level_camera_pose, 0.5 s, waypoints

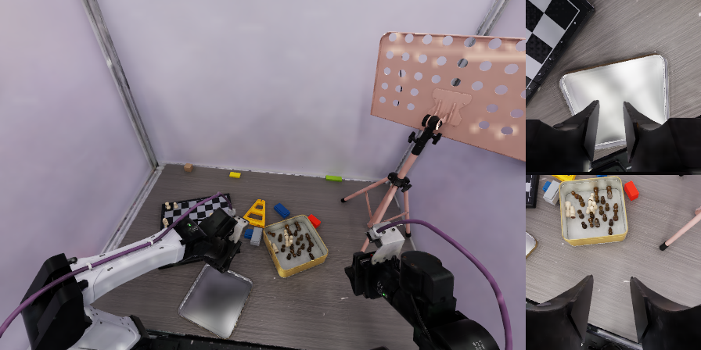R 241 561 251, -22 52 82, 97 0 26, 45. L -103 725 332, 27 91 31, 82 -5 -57, 29. Camera 828, 2 71 71, 100 -3 0
R560640313478552582597500526045 L474681333527591531582495443029

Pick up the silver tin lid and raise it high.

R560640313478552582597500525045 L457684327516595527589498454030
